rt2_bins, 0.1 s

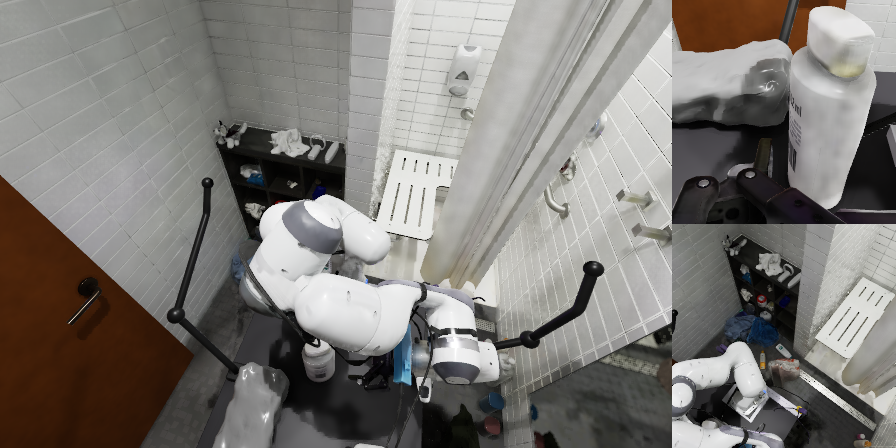R -268 -68 606, -7 92 -40, 100 7 -1, 88. Camera -521 -84 1424, 64 15 -75, 22 -97 0

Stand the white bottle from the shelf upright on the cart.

0 128 128 128 128 128 128 0
